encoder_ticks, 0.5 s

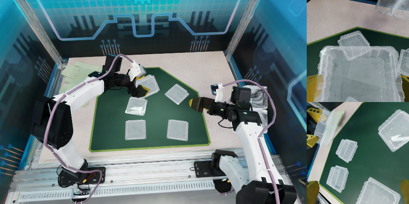R joints -11 49 37 -35 -49 10, 244 -222 192, 58 66 -47, 27 -70 -66, 92. L joints -25 101 76 -17 45 29, 367 4 191, 17 -86 -49, -97 -23 7, 82. Camera -136 -6 824, 53 -3 -85, -6 -100 0
1921,2602,2471,1651,1487,2162,92,1765,3202,2911,1853,2560,2376,82

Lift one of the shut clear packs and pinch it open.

2220,2699,2286,2307,1348,1895,93,1699,2909,2475,2334,2702,2171,68
